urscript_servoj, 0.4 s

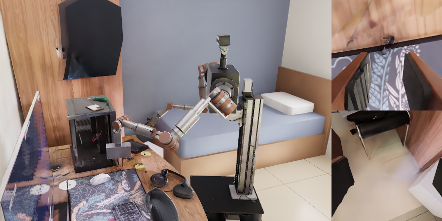R joints -102 78 112 -100 25 46 -10, 660 -452 -55, 74 2 -67, 1 -100 -2, 72. L joints -131 -60 126 -71 -52 87 47, 728 421 60, 3 -16 -99, -98 -20 0, 26. Torso joints 569. Base. Camera 368 1987 988, 4 -94 -34, -100 -5 0
servoj([-1.7741, 1.3619, 1.9539, -1.7501, 0.4433, 0.8062, -0.1716]) # right
rq_move(0) # right
servoj([-2.2909, -1.0540, 2.2049, -1.2319, -0.9145, 1.5191, 0.8210]) # left
rq_move(163) # left
set_torso([0.569])
set_base([0.000, 0.000, 0.0000])

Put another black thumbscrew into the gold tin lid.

servoj([-2.3071, -1.0582, 2.2073, -1.1983, -0.9221, 1.5144, 0.8723]) # left
rq_move(166) # left
